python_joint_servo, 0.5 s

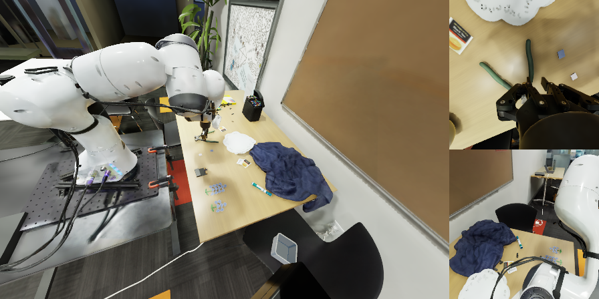R joints -24 71 45 -111 -85 136 -73, 470 237 42, -1 -3 -100, -52 -85 3, 36. Camera 250 -507 754, 33 61 -73, 92 -37 10
arm.servo_j([-0.422, 1.237, 0.785, -1.945, -1.477, 2.376, -1.272])
arm.gripper.move(0.036)

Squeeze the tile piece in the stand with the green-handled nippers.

arm.servo_j([-0.390, 1.314, 0.755, -1.869, -1.511, 2.409, -1.264])
